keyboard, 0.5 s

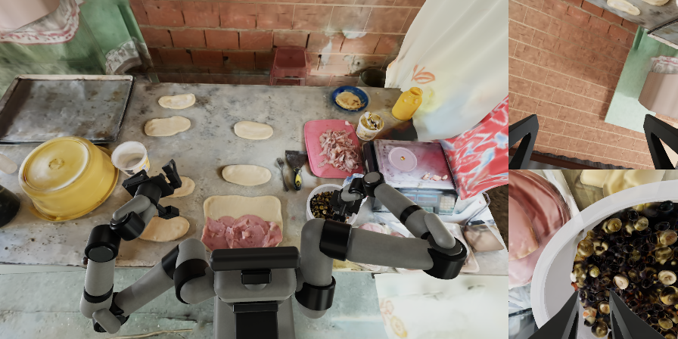R 345 998 403, 12 98 -12, -88 17 45, 25. L -260 657 395, -4 34 94, -93 33 -16, 89. Camera 1102, 1 86 51, 100 -1 0

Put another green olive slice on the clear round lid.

R> d1 f8 s3 k1 q14 j2 x5
